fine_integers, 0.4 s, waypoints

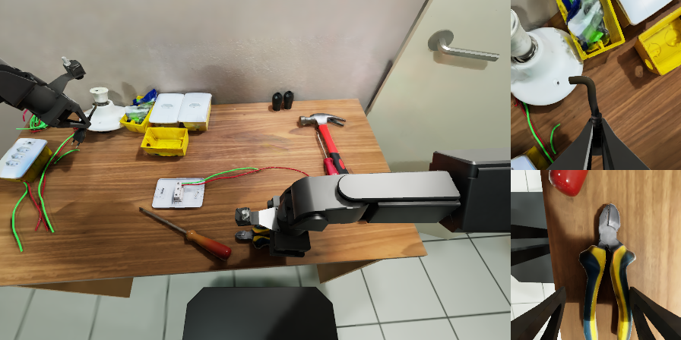R 351 -22 31, -6 27 -96, 100 1 -6, 63. L 603 433 118, 26 -19 -95, -59 -81 0, 8. Base. Camera 215 22 525, 53 0 -85, 0 -100 0
35089,-2214,3078,-20474,-20561,-2205,6337,60275,43336,11827,28586,-9308,4691,783,0,0,0

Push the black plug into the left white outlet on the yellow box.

35600,-1874,8863,-20340,-20632,-2572,6387,64267,39072,15411,27573,-4407,11862,0,0,0,35
